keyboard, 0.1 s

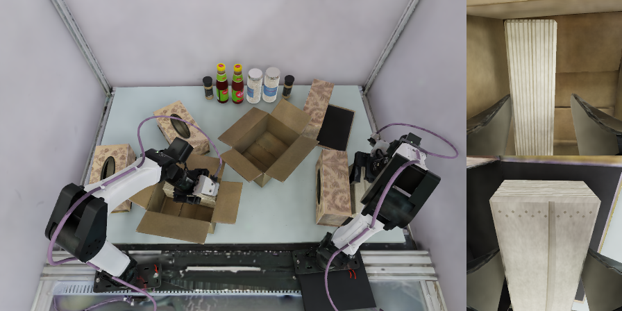R 433 902 413, -19 94 30, 97 23 -11, 71. L -136 878 366, 50 87 -5, -24 8 -97, 59. Camera 951, -1 86 50, 100 1 0

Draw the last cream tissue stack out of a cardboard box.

R> a1 f3 x10 L> f4
